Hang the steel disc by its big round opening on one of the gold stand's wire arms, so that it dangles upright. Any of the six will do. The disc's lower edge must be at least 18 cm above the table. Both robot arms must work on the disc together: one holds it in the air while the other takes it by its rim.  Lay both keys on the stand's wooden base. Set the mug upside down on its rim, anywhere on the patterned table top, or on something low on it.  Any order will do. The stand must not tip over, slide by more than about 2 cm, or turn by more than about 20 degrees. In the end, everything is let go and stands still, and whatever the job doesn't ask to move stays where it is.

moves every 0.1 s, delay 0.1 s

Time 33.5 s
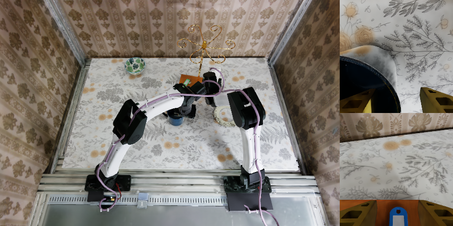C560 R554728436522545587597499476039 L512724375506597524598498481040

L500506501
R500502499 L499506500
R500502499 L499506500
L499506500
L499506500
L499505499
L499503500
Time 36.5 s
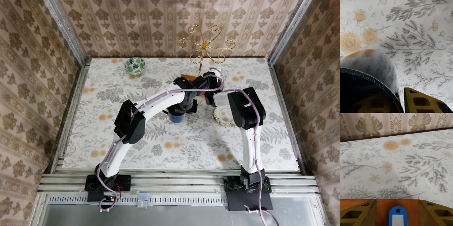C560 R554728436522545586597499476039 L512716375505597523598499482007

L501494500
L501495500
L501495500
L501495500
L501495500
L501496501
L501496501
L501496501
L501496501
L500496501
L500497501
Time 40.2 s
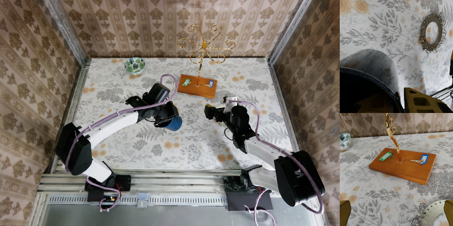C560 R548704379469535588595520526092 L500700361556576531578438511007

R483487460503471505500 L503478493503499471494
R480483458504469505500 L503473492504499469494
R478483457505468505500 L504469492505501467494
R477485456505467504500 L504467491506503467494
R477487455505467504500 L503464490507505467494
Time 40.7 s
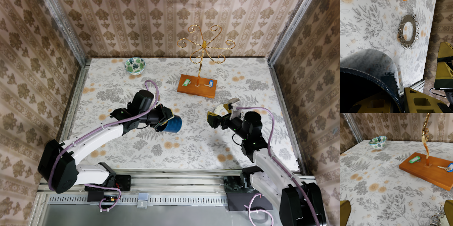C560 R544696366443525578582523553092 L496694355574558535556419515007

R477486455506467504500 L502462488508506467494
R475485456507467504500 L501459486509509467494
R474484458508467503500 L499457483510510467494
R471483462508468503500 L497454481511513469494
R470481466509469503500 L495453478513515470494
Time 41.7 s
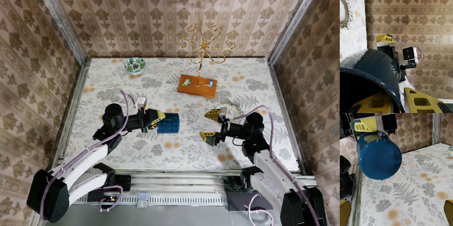C560 R525686343404509528529517594092 L490674344597503524502400504007

R475468493515483504500 L501492494507504495494
R478471495514485504500 L500495496506503497494
R482474497512488504500 L500497497506503497494
R484476497511489504500 L500497498506502497494
R486478498510491504500 L500496500505501498494
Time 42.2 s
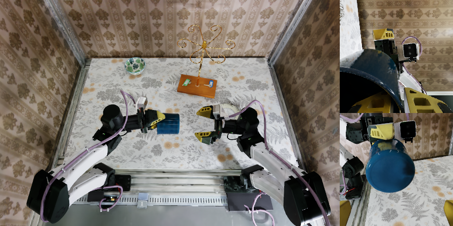C560 R518681341401505514515510598092 L490673343598500521499400501007

R487480499509491503500 L501495501504500498494
R488481499508492503500 L501496502503500499494
R488481499508492503500 L501497502
R489483499508493503500 L500499502
R491485500507494503500
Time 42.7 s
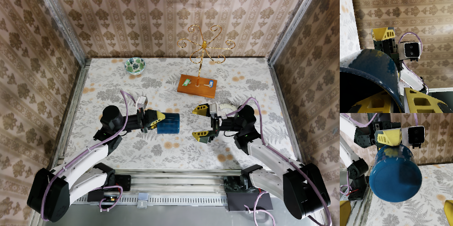C560 R515678341400503507508506600092 L490672343598497520497400498007

R494486500506495502500
R495486500505496502500
R495487500505496502500
R495488500505496502500
R496490500504497501500
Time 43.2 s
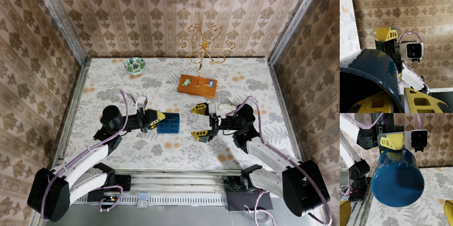C560 R513676341400502505505503600092 L490672343598497520497400498007

R498494500502498501500
R499498500
hold
hold
hold
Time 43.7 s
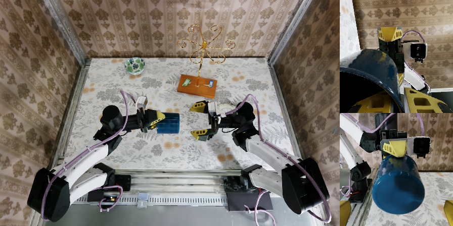C560 R513674341400501503503500600092 L490672343598497520497400498007

hold
R492499500
R483497501499501498500
R476496502
R475498508499505498500
R476507511497507498500
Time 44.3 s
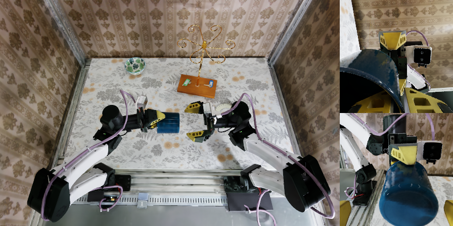C560 R507672338400500497497498600092 L490671343598497520497400497007

R476512513497508497500
R484509513498508498500
R486509511500506499500 L502500498
R488511507500504499500 L503498496
R488513505500503499500 L503498496
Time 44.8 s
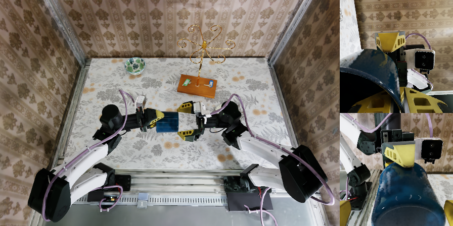C560 R500675340400502501501501600092 L489672344598498521498400499007

R492509504 L501497499
R495508505501503500500 L500497501
R496508505501504501500 L499497502
R496509505501504500500 L499497502
R496510504501504500500 L499498502
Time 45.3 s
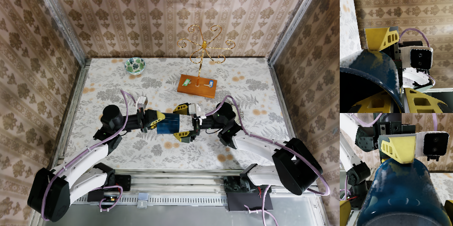C560 R496678340400502500500501600092 L490672343598498519498400499007

R497512504500504500500 L499498501
R497513504500504500500
R499512504499504499500
R501510503499504499500
R502510503499504499500
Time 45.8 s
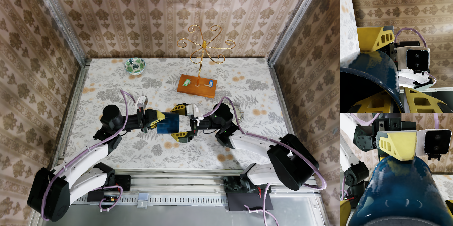C560 R494679340400501500500500600092 L490672343598497519498400498007

R502510503499504499500
R502510503499504499500
R503511503498504498500
R502509503498503498500
R502506502
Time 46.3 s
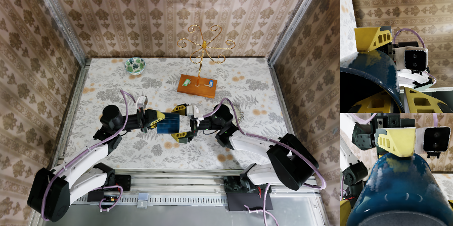C560 R495680341400502502502500600092 L490672343598497519498400497007

R501504502500502499460
R501504501500501499460
R501502500500500500460
R501502500500500500460
R501502500500500500460
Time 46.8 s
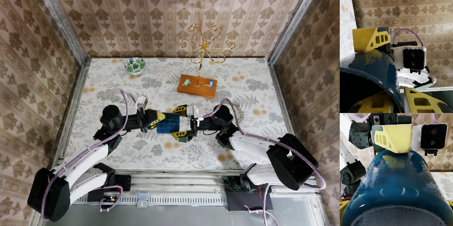C560 R495681341400502504504500600084 L490672343598497519498400497007

R500502500
R500502500
hold
hold
hold
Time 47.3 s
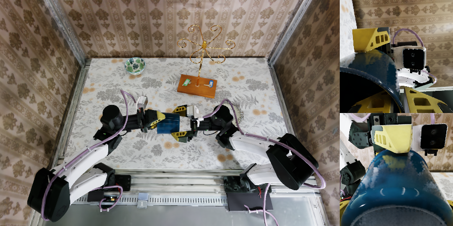C560 R495681341400502504504500600084 L490672342598497519498400497007

L500500501499499500534
L500500501499499500534
L500500501499500500524
R499493501 L501504501
R499492501 L501504500
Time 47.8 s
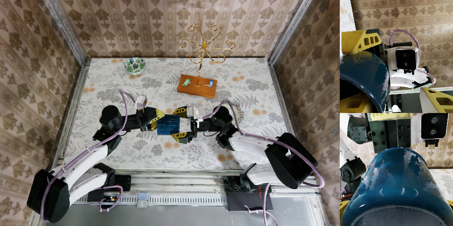C560 R495683341400503504504502600084 L490671343598496520497400496039

R499492501 L501504501
R499492501 L501504500
R500492501 L501504500
R515493500501500501490 L501503500
R529493500501500500490 L501502500
R530494499
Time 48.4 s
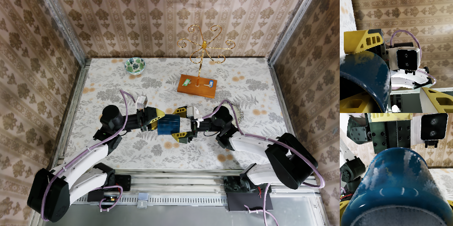C560 R497683342400503505505502600084 L490671343598497520497400497039

R527507493497502494490
R522523488491503488490
R520533488487506482490
R520538493486509478490
R518543496486510475490
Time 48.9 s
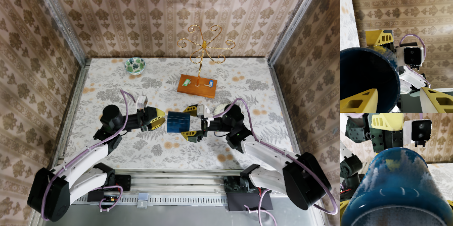C560 R506682341401510511512502599084 L490672343598497520498400497039

R517541499487510473490
R516533500491508473490
R516527499493507473490
R515525496495504473490
R515525494495503472490
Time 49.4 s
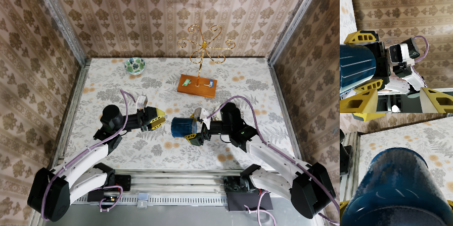C560 R511695342412542520527510596084 L490672343598497520498400497039

R516525494495501472490
R516527495495500471490
R517528494495499471490
R517526493495497471490
R517524493496496472490
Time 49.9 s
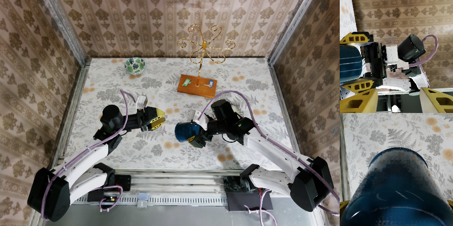C560 R516703342431570519531504595084 L490672343598497520498400497039

R516522494496495472490
R517522493496494472490
R517521493496493472490
R518520493496492472490
R519520493495491472490
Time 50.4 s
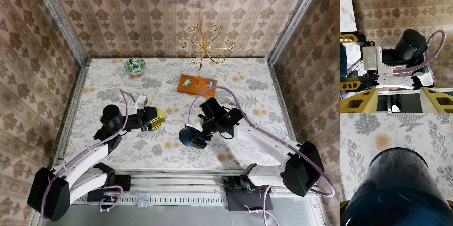C560 R520711342457589514526498597084 L490671343598497520498400497039

R520519492495490472490
R520519491494490472490
R521519490494490473490
R521520490494489473490
R520521490494491478490
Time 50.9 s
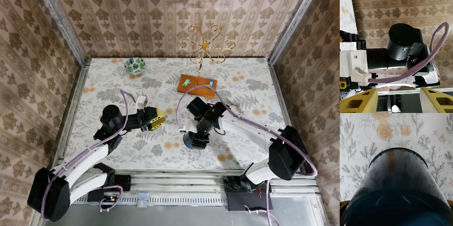C560 R523718342485599507512495599084 L490671343598497520498400497039

R518520490495494483490
R516517490495496487490
R513513490496497490490
R512514489495498492490
R512515489495498493490
